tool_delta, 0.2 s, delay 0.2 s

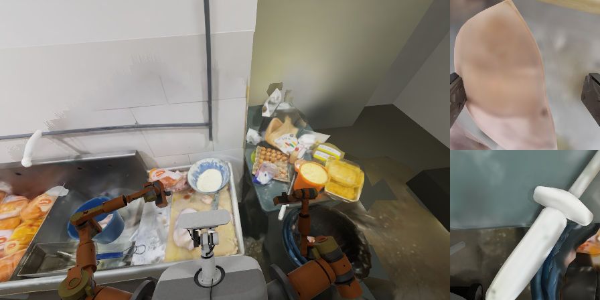R 340 1120 522, -3 96 27, 99 0 11, 84. L -441 1122 568, 2 98 22, 33 20 -92, 58. Camera 1151, -2 75 66, 100 3 0

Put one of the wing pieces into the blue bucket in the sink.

R498499500 L501496496485500499499
